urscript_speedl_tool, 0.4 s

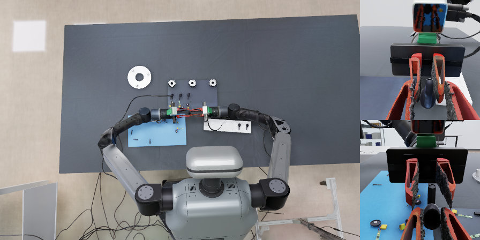R 65 1388 224, -100 -1 -4, -4 -1 100, 13. L 44 1374 223, 100 0 4, 4 0 -100, 24. Camera 1482, 0 99 13, 100 0 0

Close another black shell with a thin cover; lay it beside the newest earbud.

speedl(in_tool([-0.004, 0.010, -0.035, 0.00, -0.04, -0.07]), a=5) # right
rq_move(255) # right
speedl(in_tool([-0.003, 0.001, -0.038, 0.00, 0.00, 0.00]), a=5) # left
rq_move(180) # left
